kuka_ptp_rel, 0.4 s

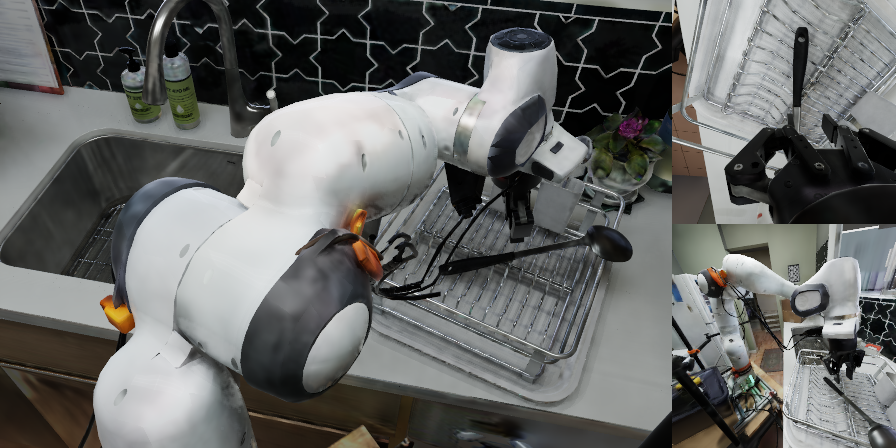R joints -12 5 -62 -113 -3 124 53, 585 162 159, 18 -8 -98, 57 82 4, 44. Camera 1 -210 848, 37 57 -73, 84 -55 0

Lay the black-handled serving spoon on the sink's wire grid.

PTP_REL {A1 0.36, A2 0.37, A3 -0.46, A4 0.22, A5 0.39, A6 -0.30, A7 -0.47}
GRIP(43.3)
